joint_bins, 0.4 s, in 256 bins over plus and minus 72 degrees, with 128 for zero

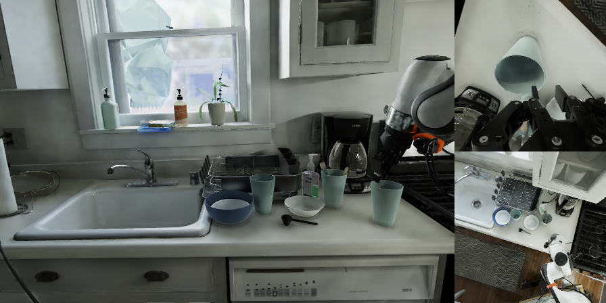R joints 30 -8 -44 -146 -21 161 0, 525 -110 167, 35 -11 -93, -5 99 -13, 32. Camera 55 666 439, 85 -47 -22, -49 -87 -4

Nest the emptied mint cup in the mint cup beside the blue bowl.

126 128 129 127 127 129 128 92
